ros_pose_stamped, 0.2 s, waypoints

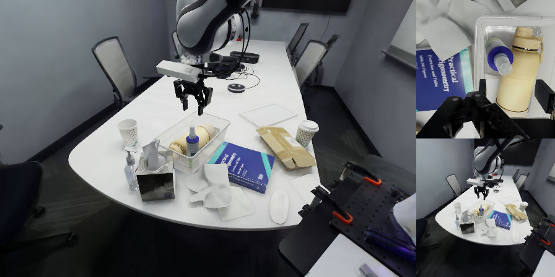R 653 198 261, 0 -1 -100, 94 35 0, 61. Camera 131 572 597, 62 -53 -58, -63 -78 4
pose: {position: {x: 0.6530, y: 0.1980, z: 0.2609}, orientation: {x: 0.572, y: 0.821, z: -0.002, w: 0.004}}
gripper: {position: 0.0606}

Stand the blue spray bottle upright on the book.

pose: {position: {x: 0.6530, y: 0.1984, z: 0.2608}, orientation: {x: 0.572, y: 0.820, z: -0.002, w: 0.004}}
gripper: {position: 0.0599}
